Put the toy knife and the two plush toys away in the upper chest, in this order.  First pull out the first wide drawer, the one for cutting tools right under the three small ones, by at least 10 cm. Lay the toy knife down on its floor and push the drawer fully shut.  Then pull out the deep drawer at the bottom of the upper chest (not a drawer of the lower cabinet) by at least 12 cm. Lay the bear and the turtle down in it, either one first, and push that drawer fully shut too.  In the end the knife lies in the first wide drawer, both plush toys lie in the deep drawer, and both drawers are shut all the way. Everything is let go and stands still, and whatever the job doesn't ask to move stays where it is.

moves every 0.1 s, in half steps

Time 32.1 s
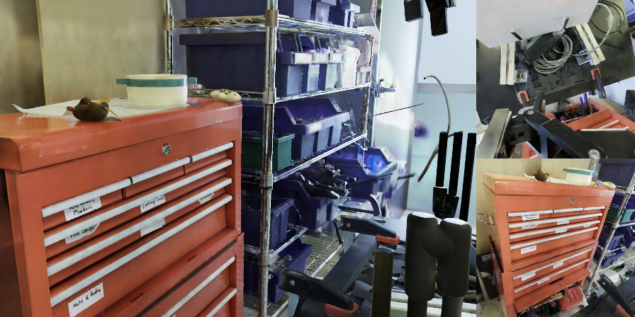C513 R566491409505596471430483430083e648417347

R485510500504494499460
R470522503508490500460
R447538505517482498460
R431554505521476497460
R429556505521474497469
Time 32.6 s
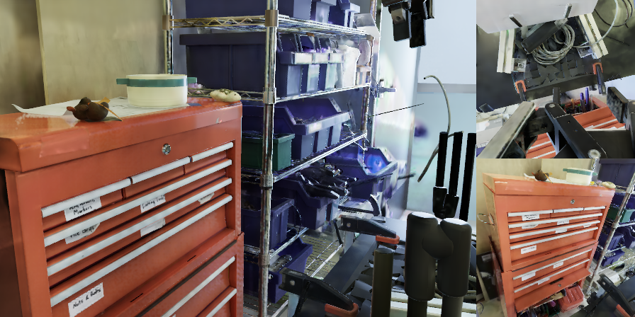C513 R558496409507597478436487425047e646416349

R428560509524472496478
R427560512524470496488
R424562514526470496500
R446546511519476499500
R444546511519476497500
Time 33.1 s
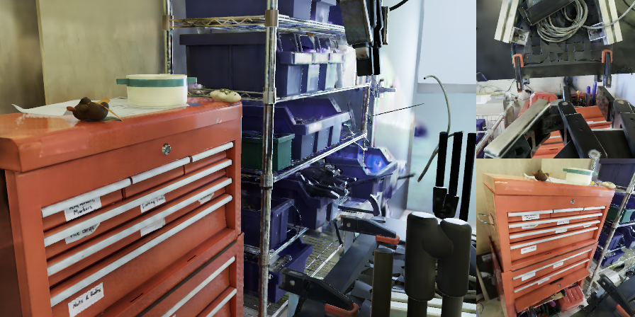C513 R545506410511599492448499414030e638410355

R439546513521476499500
R429552513525472498500
R446542509519478499500
R442546508519478497500
R437548511521478497500
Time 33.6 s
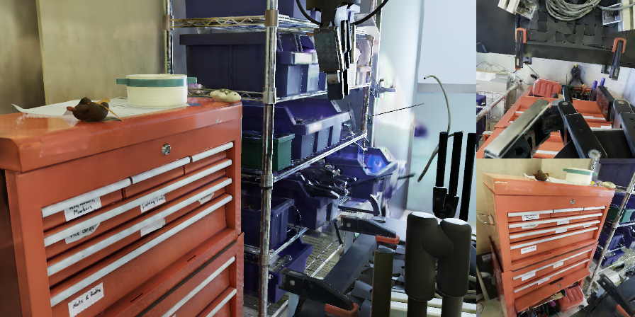C513 R535514411512599505461510408030e629407359

R425552512525474498500
R440540508519482499500
R435542506519480499500
R427542511519478499500
R417548512523476500500
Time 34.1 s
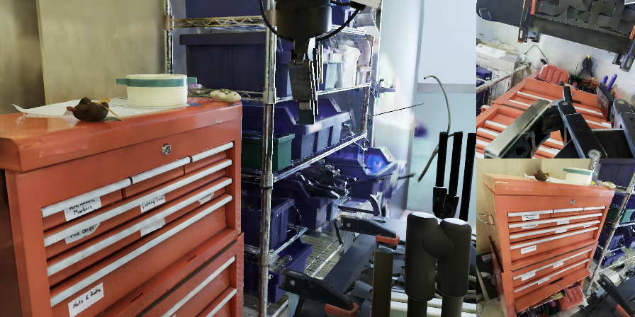C513 R524522412511597520476522405030e618405363

R434538508517482498500
R430542507517482498500
R423544511521480499500
R412548513525476500500
R431540511516484500500
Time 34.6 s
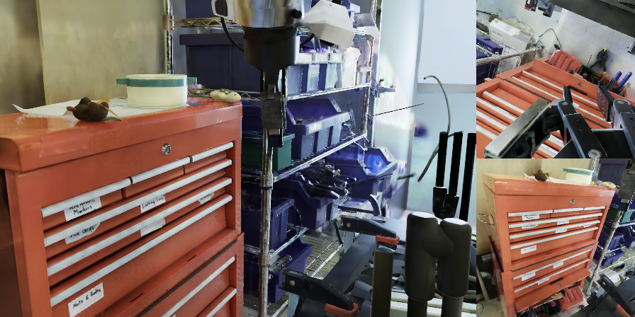C513 R512530412509594533490534407030e605404369

R429544511518480502500
R422546515522476503500
R429538513521478505500
R432540508524474510500
R434536508527470515500
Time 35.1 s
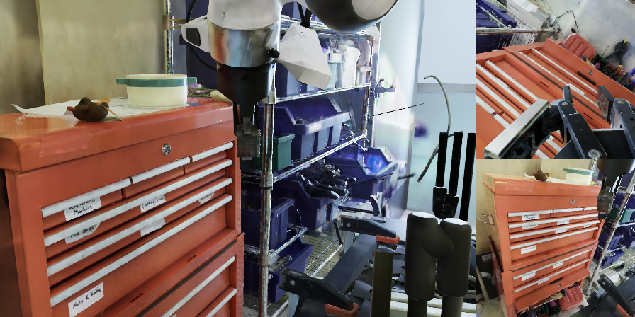C513 R501537414500588547504547412030e592406375

R436534509531466518500
R439534505532464520500
R437534503532464520500
R436534500532462520500
R435534498532462520500
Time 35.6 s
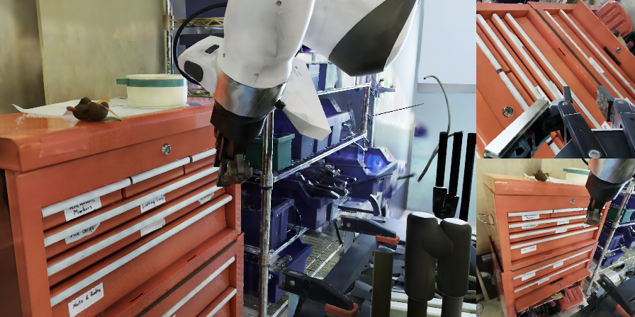C513 R492544415477575563518566427030e583409379

R434532500532462520500
R434530502534464521500
R431530503536464521500
R429532505536464521500
R429532505536464521500
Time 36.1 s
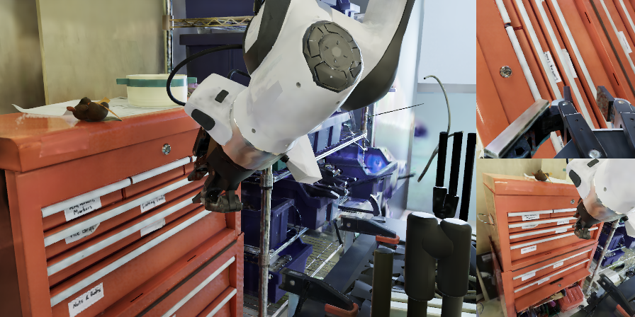C513 R481550415453556568525583449030e573414383

R444526502525474517500
R449522506523474516500
R451514508523476516500
R454508509523476516500
R461508509521478514500
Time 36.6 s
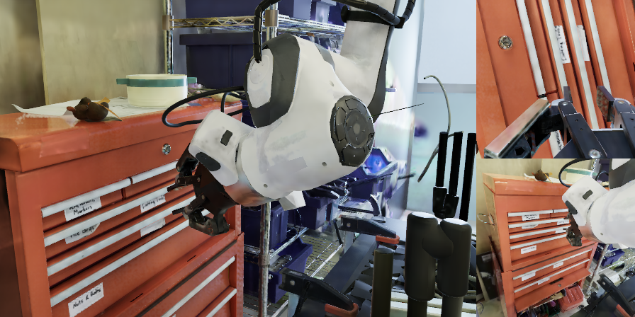C513 R474554416438541566525591467030e563420386

R465506508519480513500
R469504507517482513500
R471502507515482512500
R478500505512488509500
R478498507512488509500
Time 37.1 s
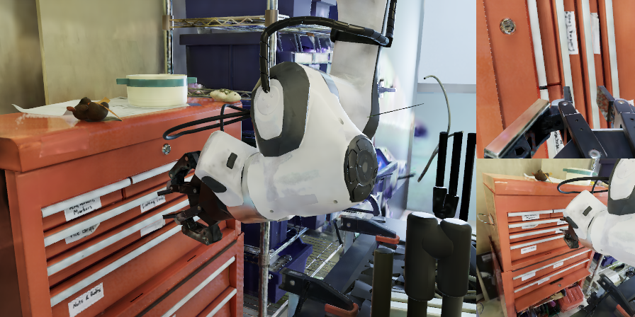C513 R470556417429532563524595478030e559424388

R478496507512486511500
R480494505510488509500
R486496505506492508500
R489496501503496505500
R492494500503496505500
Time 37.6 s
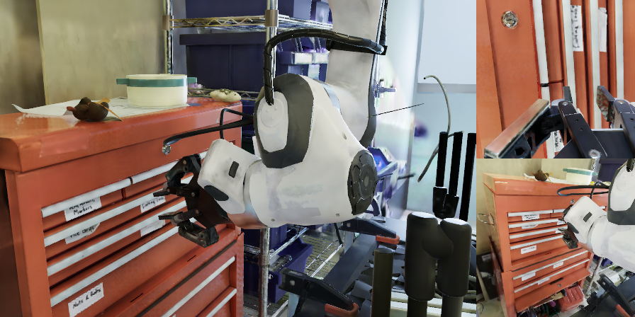C513 R468556418426528561523596483030e557426389

R492492500501498504500
R493492502
R496494501
R498496501
hold
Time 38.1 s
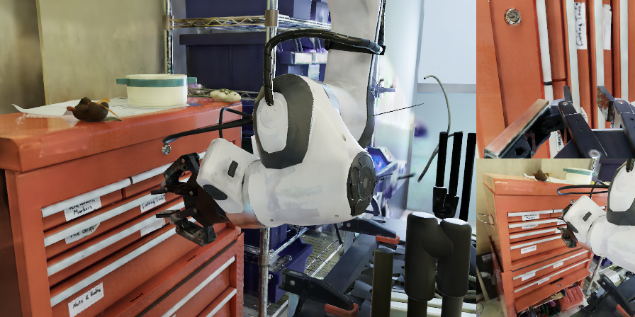C513 R467555418425527560521596484030e556426388

hold
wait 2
R486504499
R472506497
R457512497
R449518497
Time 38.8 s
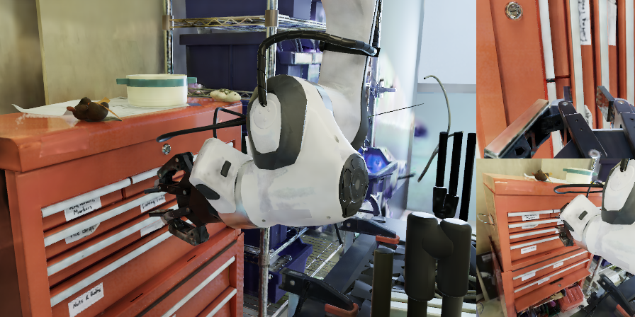C513 R463555418424525560519597484030e555427388

R451520504
R456522510
R461520515
R465520516501500494500
R474516512500498494500
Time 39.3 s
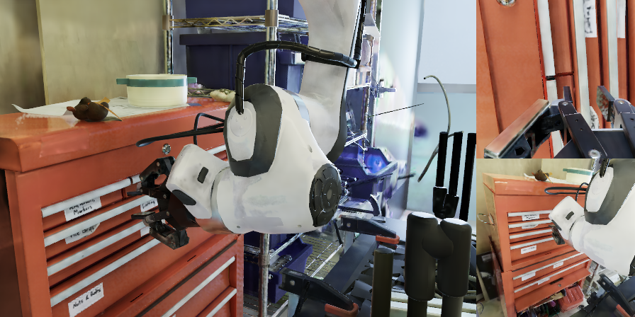C513 R456557420424524561517597484030e552431389

R477516511500498492500
R479514509500498492500e490510498
R479514509500498492500e491508496
R482512506500498494500
R483512504500498494500
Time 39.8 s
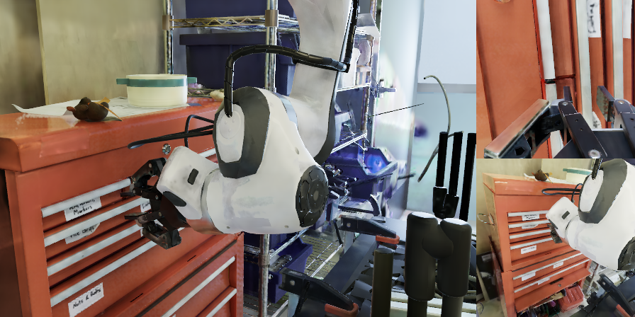C513 R453557422424524561518597484030e550433389

R483512504500498494500
R482514508498500493500
R484512506498500493500
R487512503498500493500
R491510502500498494500
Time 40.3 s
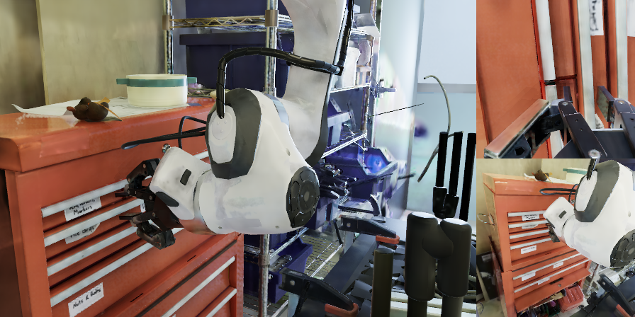C513 R451558423424524561517597484030e549434390

R496510501500498494500
R496510499500498492500
R498508500500500494500
R498506500500500494500
R500504502
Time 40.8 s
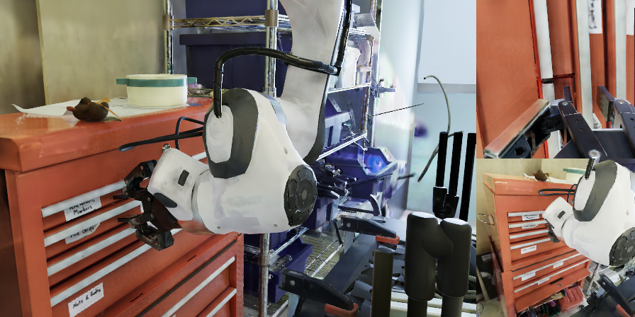C513 R450559422424525560520597484030e549434390

R501504502
R501502502
R503502503
R503500503
R503500503
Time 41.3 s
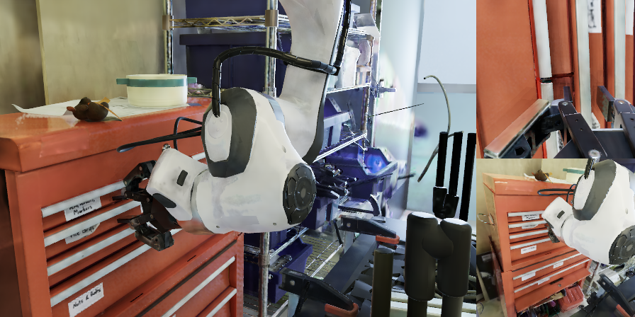C513 R450559422424526560521597484030e549434390

R503500503
hold
hold
hold
R500500498500500500470
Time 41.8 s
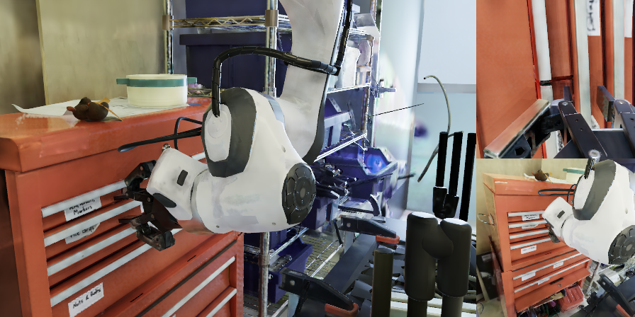C513 R451559423425526560521597484029e549434390

R499500498500500500470
R499500498500500500473
R499500498500500500483
R499498498500500500486
R499498498500500500486
R498498500500500500486
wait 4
R515498491
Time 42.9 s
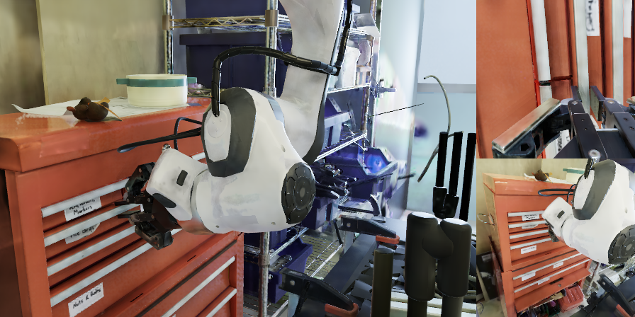C513 R451560423425527561521596484014e549434390

R529498483
R557498469
R583498457
R593498451
R607498444
R614498442
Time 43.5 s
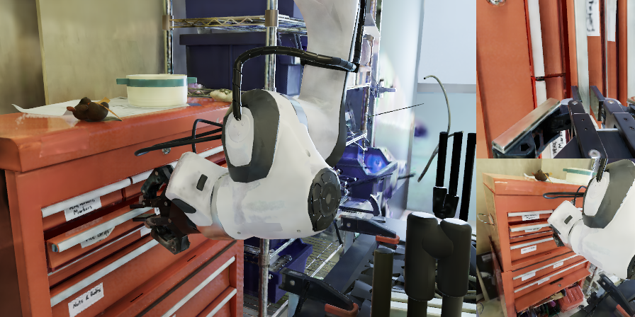C513 R459559418426526562521597485014e551432388

R614498442
R611498443
R602496447
R592496455
R578496460
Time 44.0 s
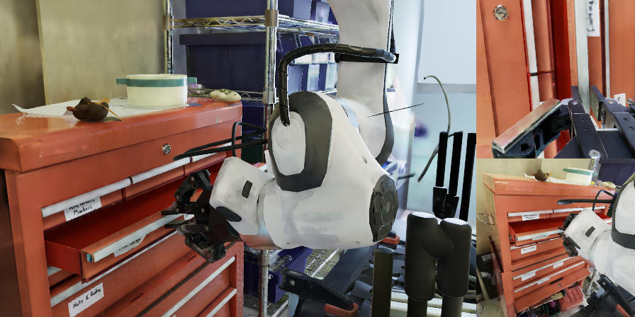C513 R473559411426526562521596485014e554428385

R568496468
R554496474
R547496477
R545496478
R545496478
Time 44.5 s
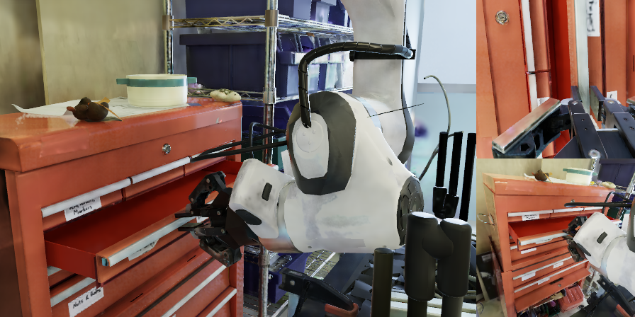C513 R478559409426527562522596485014e555427384

R547496479
R547496479
R545496478
R540496481
R535496484
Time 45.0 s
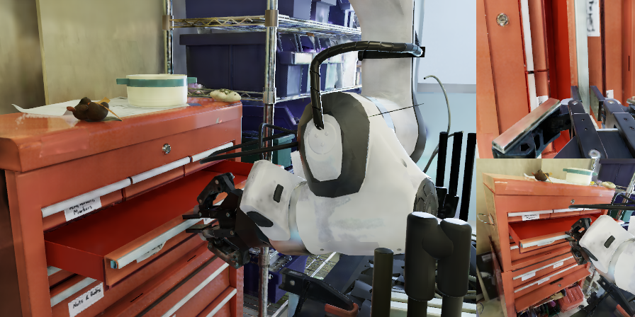C513 R481559407426527561522596485014e555426383

R530496487
R528496488
R523496489
R516496494
R509496498
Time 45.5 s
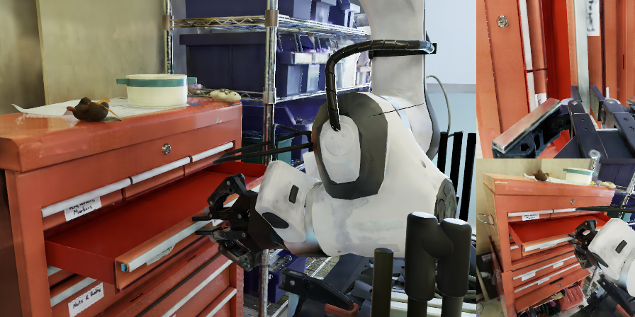C513 R485559405425527561522596484014e556425382

R500496502
R495496505
R492496506
R492496506
R492496506500500502522
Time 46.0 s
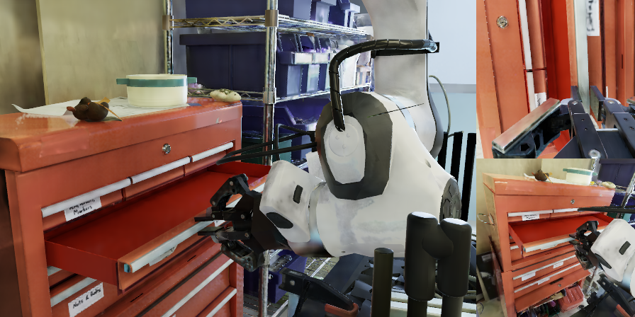C513 R485559405425527560522596484014e556425381

R492496506500500502522
R492496506500500502522
R493496504502500500520
R492498500502498500511
R492502498
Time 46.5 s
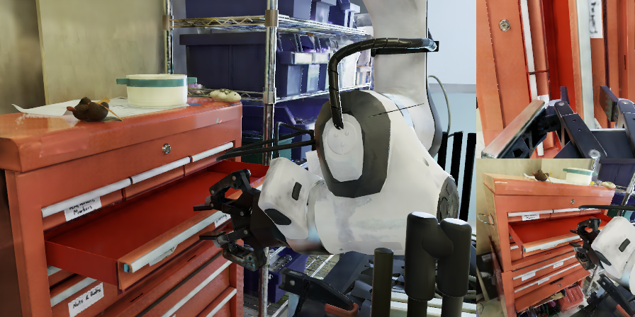C513 R485559406425526561520596483037e557424381

R494502499
R495504497
R496504499
R498504500
R500504500
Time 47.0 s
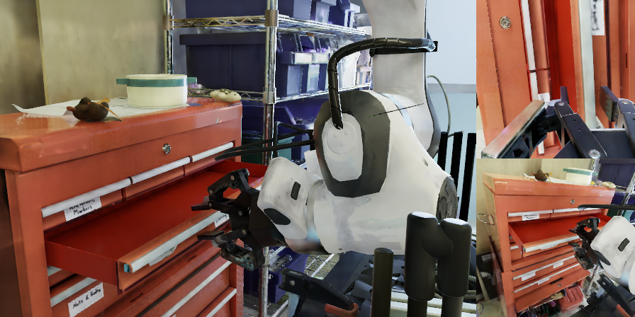C513 R484558406424526560520597483037e557424381

R500504500
R500504502
R516500494
R533496486
R549482479499500496500
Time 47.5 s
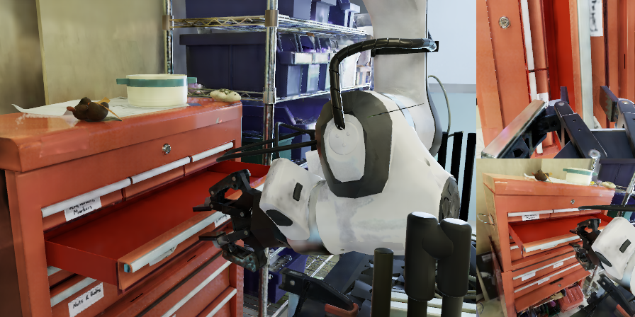C513 R485559405424527560521596484037e558424381

R560468474500502492500
R549440486499504479500
R533418500499506465500
R513402522497506456514
R502392542496508451514
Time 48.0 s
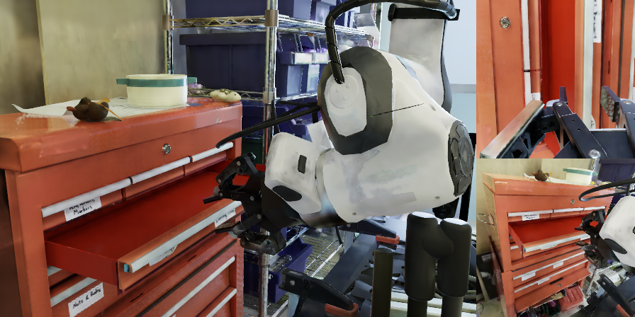C513 R490553404431540560539591483044e569415378

R496396559496508450510
R489408567494508449500
R483422568492506449500
R479434565491506446500
R479442561491506446500
